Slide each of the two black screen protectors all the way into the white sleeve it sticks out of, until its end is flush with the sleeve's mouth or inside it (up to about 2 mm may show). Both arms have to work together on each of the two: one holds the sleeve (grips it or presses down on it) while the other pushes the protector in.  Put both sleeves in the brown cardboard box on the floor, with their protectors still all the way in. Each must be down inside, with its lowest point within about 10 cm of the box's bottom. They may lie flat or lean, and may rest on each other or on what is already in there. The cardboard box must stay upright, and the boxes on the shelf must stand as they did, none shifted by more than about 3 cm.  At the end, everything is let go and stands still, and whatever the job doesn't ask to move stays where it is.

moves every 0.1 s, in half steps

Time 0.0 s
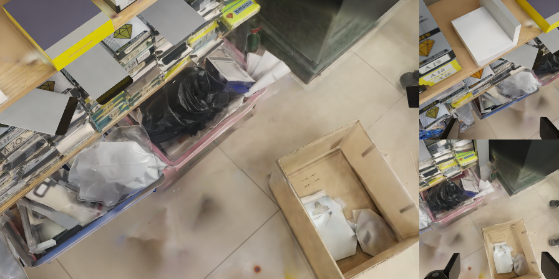C567 R576644331489588546597500523088 L399641294490588547598501519088

R481514504500502508460 L512512511501496496460
R463526510498502518460 L522524521501494494460
R424552518498506536460 L546550543503486486460
R392574527497508551490 L564572561506482481490
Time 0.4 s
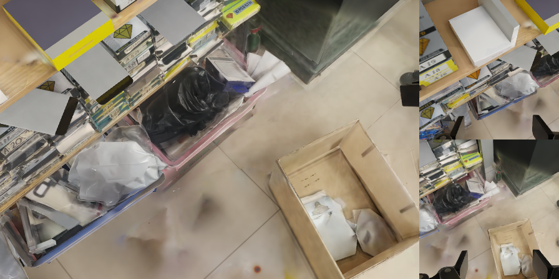C567 R571646332483587546597507522065 L402644296490588547598499522068

R364596533496510565471 L583594580508476475460
R344610537494512572487 L597610591508472471460
R334616539493512578500 L605618599509470469460
R329620540494512581500 L611624602509468467460
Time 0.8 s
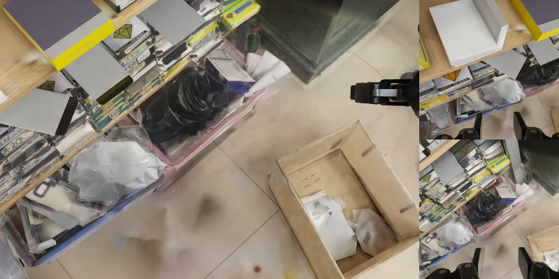C567 R553659337461580546592535516045 L412656307495587550594487532031

R332618539494512581500 L614626605510468465463
R335614535495512579500 L616628605510466465476
R346608531494512574500 L616628605510466465490
R355602527495510571500 L618628606510466465492
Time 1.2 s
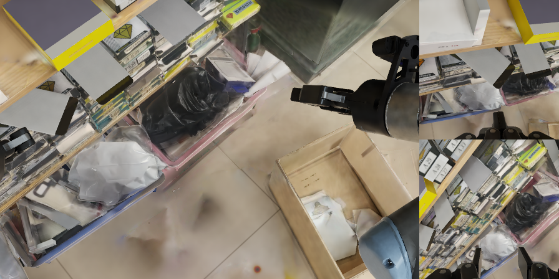C567 R533673343440564547576563511044 L425671320500585553586472544001

R363596525494510566500 L618628606510466465500
R370592524494508562500 L618628606510468465500
R374590523494508562500 L613628609509470467500
R376588524495508560500 L608628612508472471500
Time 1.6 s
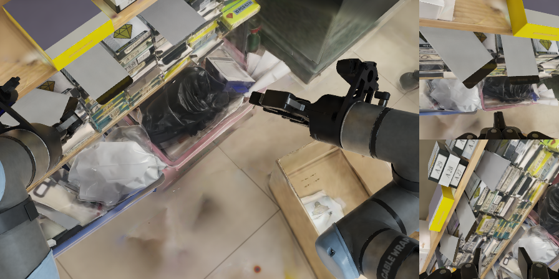C567 R517684347427547549557582507044 L439686333504582557574459553000

R376590524494508562500 L594622613505478477500
R374592525496510563500 L581618614504482482500
R362596531496510567500 L560598599503488488500
R351598537495510569500 L545578586502492492500
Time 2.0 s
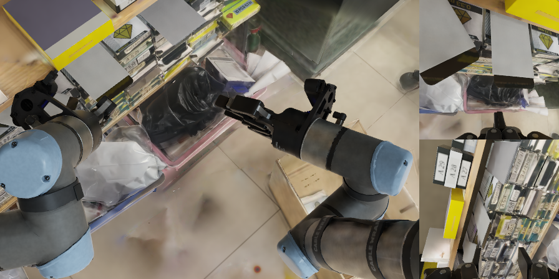C567 R501695350419528551534594503044 L449700346506581559566452558000

R338596548496510567500 L528552559501496496500
R327592558494510562500 L516532538
R327576568497508551500 L510516521
R329562577497506540500 L504508511
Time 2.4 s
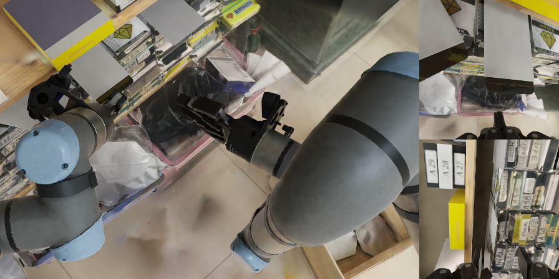C567 R481705358416508554510600501044 L451705352507580559564451559000

R355542571498504526500 L503502507
R379526564499502516500
R419514544500502510500
R449508528
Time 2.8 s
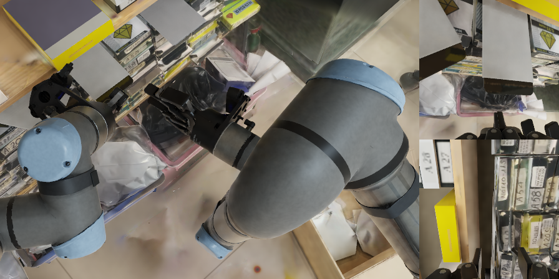C567 R466709365417500555501600500044 L452705352507580559564451559000

R472504516
R486504507
R493502505
hold
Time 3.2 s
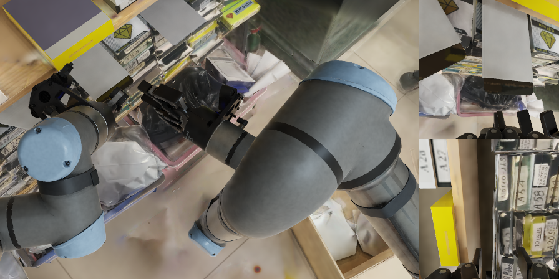C567 R463709367417500556500600500044 L452705352507580559564451559000

hold
hold
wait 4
R483494511 L500506502
R464488523500498500500 L501512506
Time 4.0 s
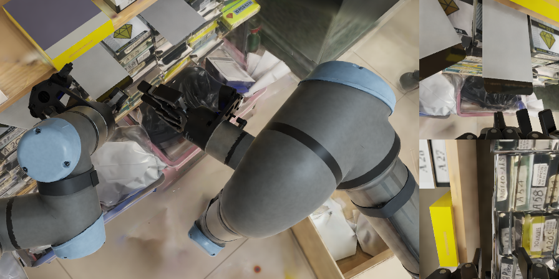C567 R462709367417500556500600500044 L451705352507580559564451559000

R443486537 L501520513
R426486547 L504528519
R423488551 L505532524
R424494549 L507532526
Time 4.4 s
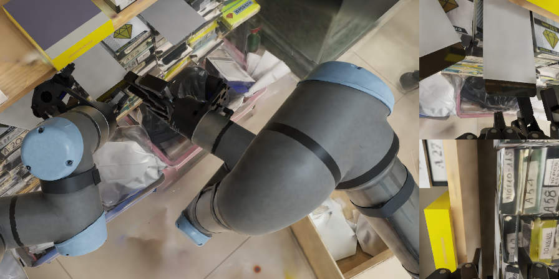C567 R455708372416500555500600500044 L452708354507580559564451559000

R443498537500500500460 L505528524
R462500524500500500460 L504524519
R479500514500500500460 L503518515
R488500508 L502512511
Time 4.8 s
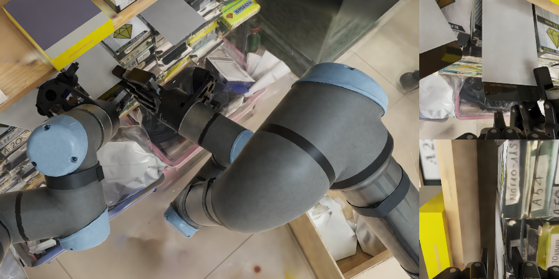C567 R450708375416500555500600500022 L452711356507580559564451559000

R493500505500500500471 L503506507
R495500503500500500486 L501504504
R498500502500500500495
R498500500500500500495
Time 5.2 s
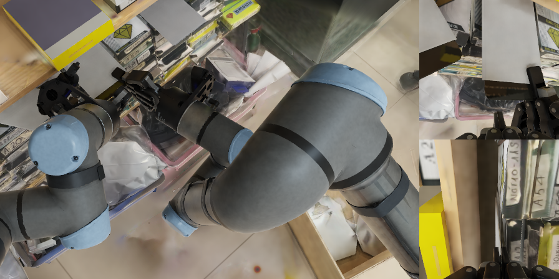C567 R449708376416500555500600500005 L452711357507580559564451559000

R500500500500500500495
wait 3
L492498508
L484498515
L474498523500498500500
L467498530
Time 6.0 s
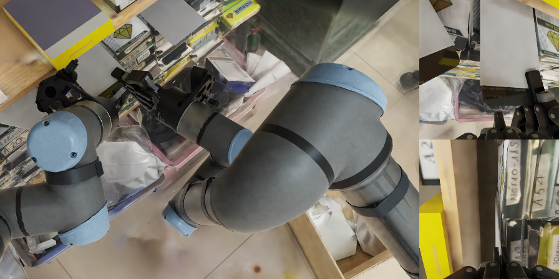C567 R449708376416500555500600500005 L451711358507580559564451559000

L469498530
L472498527
L476500523
L479500520
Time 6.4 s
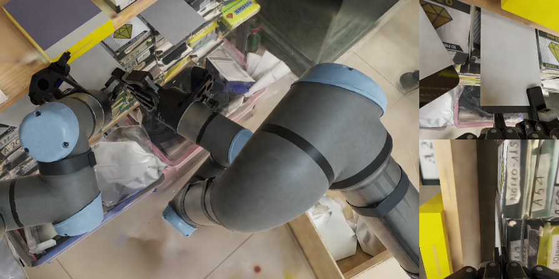C567 R449708376416500555500600500005 L447711362506580559564451559000

L485500513
L488500510
L493500505
L493500503
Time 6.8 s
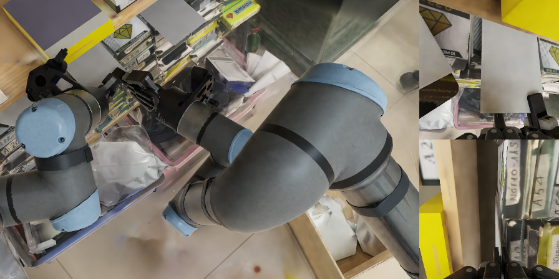C567 R449708376416500555500600500005 L446711363506580559564451559000

L496500501
L496500501
hold
hold
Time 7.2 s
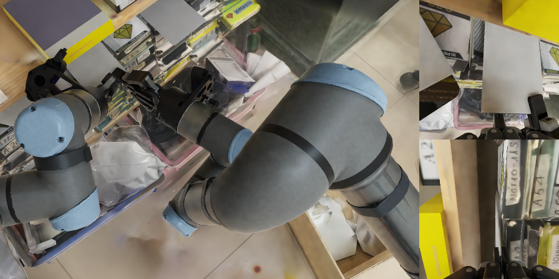C567 R449708376416500555500600500005 L446711363506580559564451559000

hold
hold
hold
hold
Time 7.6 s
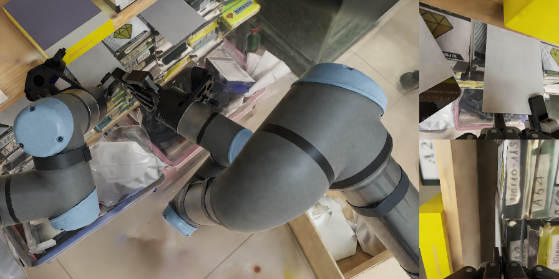C567 R449708376416500555500600500005 L446711363506580559564451560000

L501484486
L502470474
R517492487 L500448445501488494500
R534486477 L499430422501478488500
R572480452 L493442412500458480500
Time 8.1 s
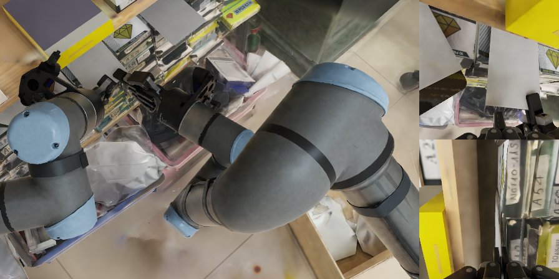C567 R451707375416500555500600500005 L445706358505580560561450562000

R603478433 L486458413498442471500
R629482416 L472482412499434467500
R648486404 L460500411500432465500
R658488398 L454512420500446473500
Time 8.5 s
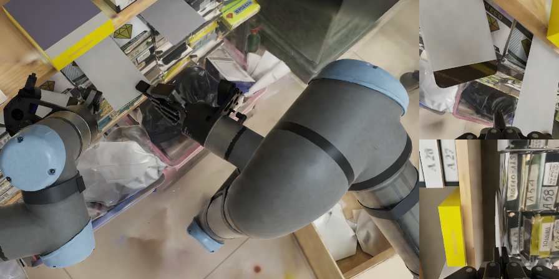C567 R464705365416500555500600500005 L442702348500580560537444575000

R663490395 L452516430500462482500
R669500402499496494496 L464514451500478490500
R676508410497492487496 L476510468499488494500
R683528434495484476496 L488506481501494496500
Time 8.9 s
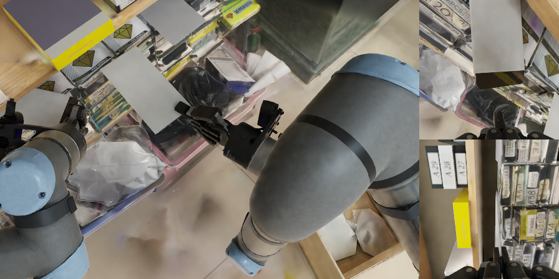C567 R485705354416502554502600499005 L437704341497580560524443578000

R688546454491476465496 L494504490
R686566484490468453496 L499502494
R683582506488462444496
R672586519486460442496
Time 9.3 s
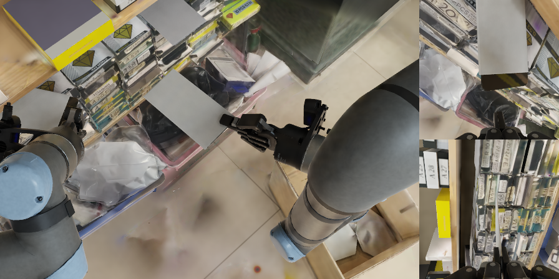C567 R506713351412520543521598497005 L437704340497580560522442578000

R662586528486460444496
R649578531485462448496
R636572532486464452496
R628568532488466454496
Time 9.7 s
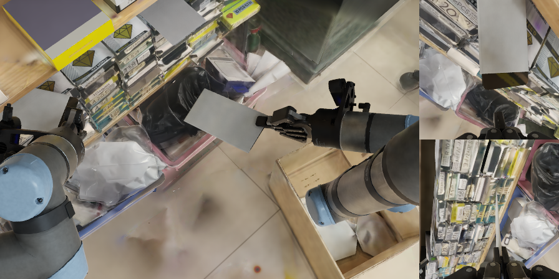C567 R524723356414544527545589497005 L437704340498580560522442578000

R622566531487468456496
R622566531488466454496
R624568531488466452496
R634576534487462448496
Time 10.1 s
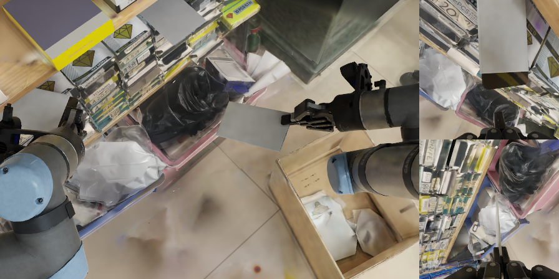C567 R539732360422561513561579500005 L437704340498580560522442578000

R643582538486460444496
R659590541485456437496
R671596544484452433496
R680600548483450429496
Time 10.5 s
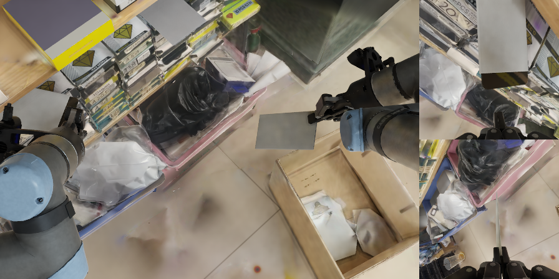C567 R557743366439579498579561508005 L437704340498580560522442578000

R686604549481448426496
R690606550481448426496
R691606552481448426496
R685604551481450428496
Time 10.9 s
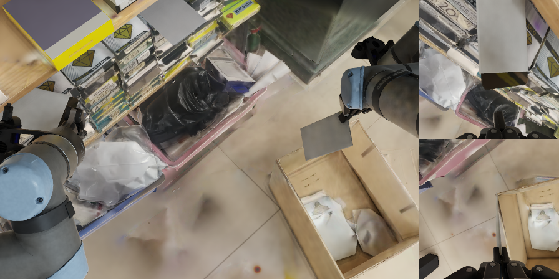C567 R579756372468593481591535523005 L437704340498580560522442578000

R679600552483452431496
R652584544484460441496
R625570538488466450496
R585548525491476465496
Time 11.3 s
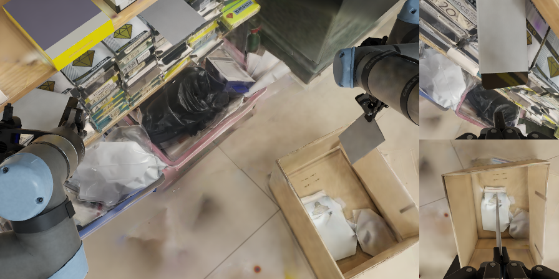C567 R598766377497596472592514537005 L437704340498580560522442578000

R552530516495484478496
R527518508496492489496
R514510503499496496496
R506506501
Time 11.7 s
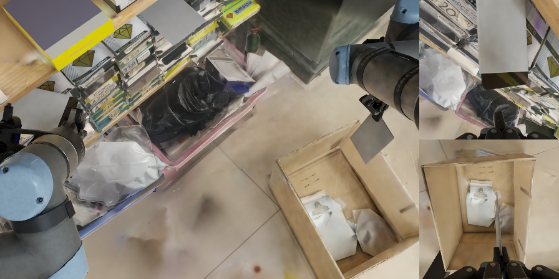C567 R603769379505596471591508541005 L437704340498580560522442578000

R504504501
hold
hold
hold
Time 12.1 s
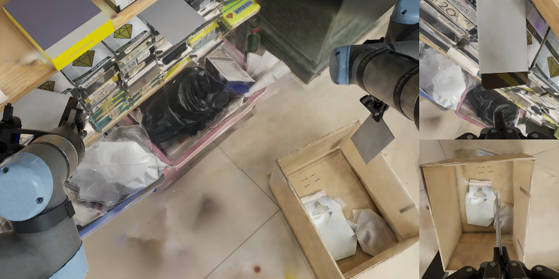C567 R603770379505596471591508542005 L437704340498580560522442578000

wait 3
R497520495
R496540491500498500496
R495584487
R494624482498496500496
R493654484
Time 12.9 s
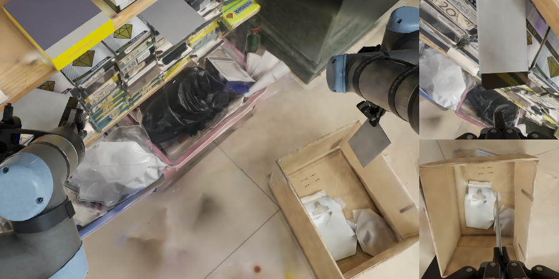C567 R603778378505596471590508542005 L437704340498580560522442578000

R495674487
R496684489
R498688491
R499690496
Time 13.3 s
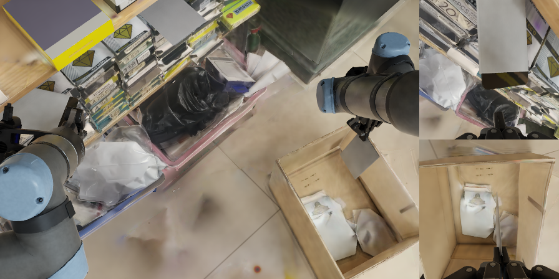C567 R602799377505595471590508543005 L437704340498580560522442578000

R500690498
R500690498
R500690498
R500676498
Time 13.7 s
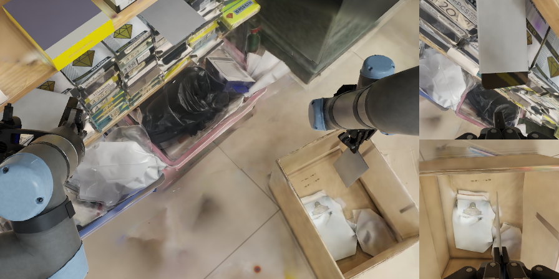C567 R602822377505595470590508543005 L437704340498580560522442578000

R500660498
R500630498
R500604498
R500580498
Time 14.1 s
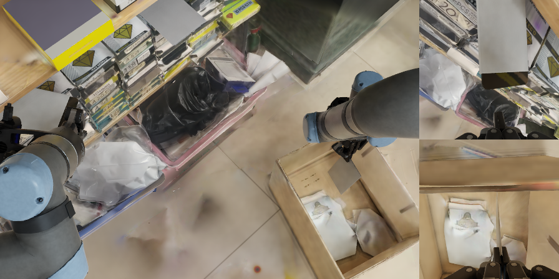C567 R602839377505595471590508543005 L437704340498580560522442578000

R500566498
R500546498
R500530500
R500516500
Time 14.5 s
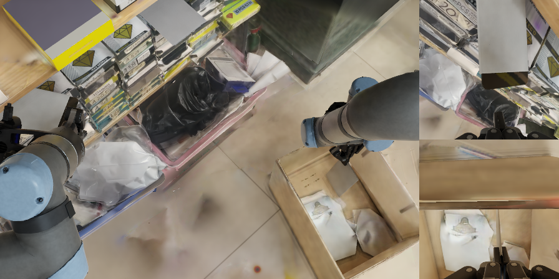C567 R602845377505595471590508543005 L437704340498580560522442578000

R500508500
R500504500
hold
hold
hold
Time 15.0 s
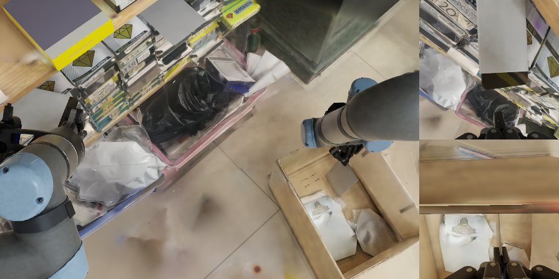C567 R602846377505595470590508543005 L437704340498580560522442578000

R500500500500498500518
R498500500500500500518
R498500500500500500518
R498500500500500500518
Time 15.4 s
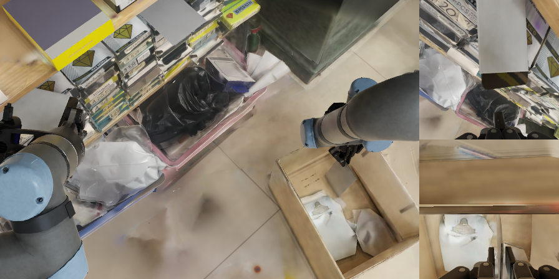C567 R602846377505595471590508543019 L437704340498580560522442578000

R500500500500500500506
hold
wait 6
R500480498
R500460498
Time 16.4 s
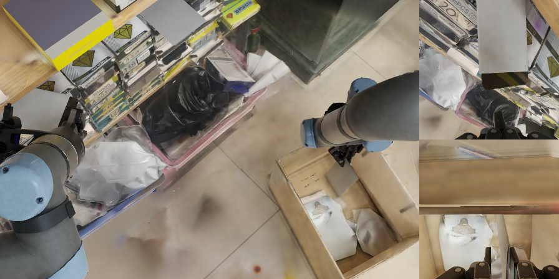C567 R602846376506595470590508543022 L437704340498580560522442578000

R500430500
R499402504
R499362504
R500328502
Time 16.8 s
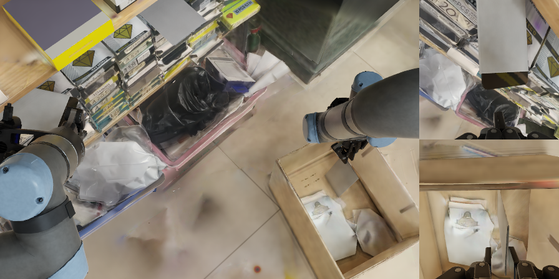C567 R602835376506595470590508543022 L437704340498580560522442578000

R492300500
R486284499501502504500
R459280493501506513522
R435282488502510519522
